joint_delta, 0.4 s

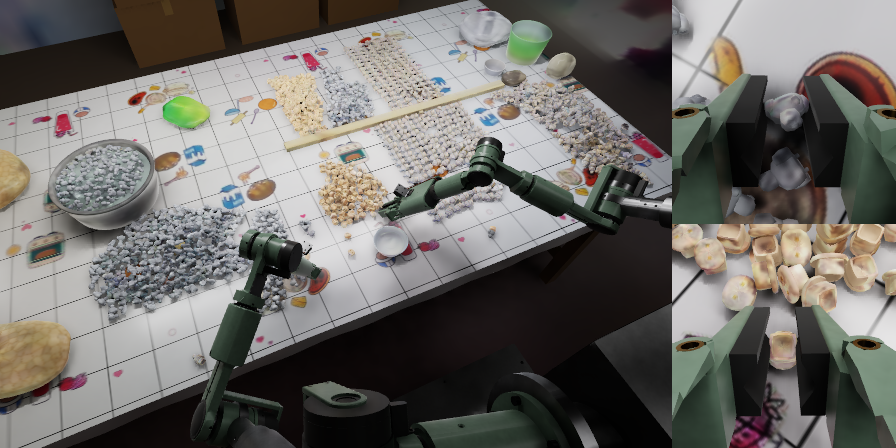R joints 146 -93 -117 -63 24 70 10, 605 17 23, 50 35 -79, 58 -81 0, 12. L joints 57 73 -68 -94 -45 85 16, 519 285 19, 22 -39 -89, -87 -49 0, 17. Camera 3 437 973, 53 -23 -82, -40 -92 0

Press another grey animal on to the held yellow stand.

R521504539489537558514488 L490494496483490519493483
